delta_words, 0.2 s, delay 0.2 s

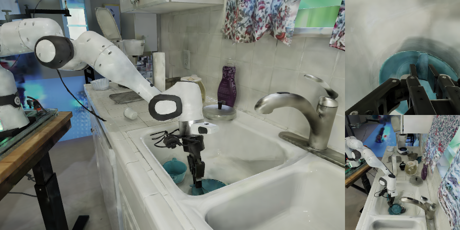R 83 489 616, 11 94 -32, -17 34 93, 20. Camera 367, 0 36 93, 100 0 0

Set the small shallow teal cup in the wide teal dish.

R right 0 tipaway 0 open 14
